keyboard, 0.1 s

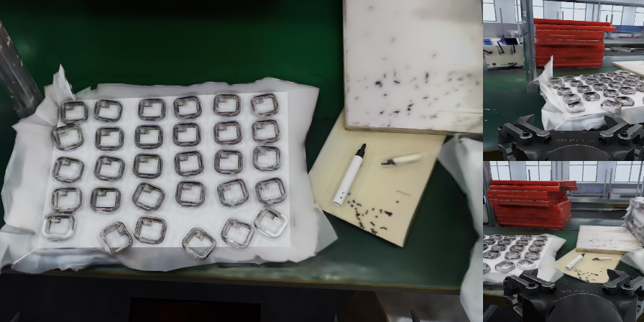R 181 855 186, -8 26 96, 100 0 8, 103. L -364 876 205, 29 26 92, 96 -2 -29, 103. Camera 989, 0 90 44, 100 0 0

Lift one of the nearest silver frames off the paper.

L> d5 r1 w9 k2 q2 j1 x32
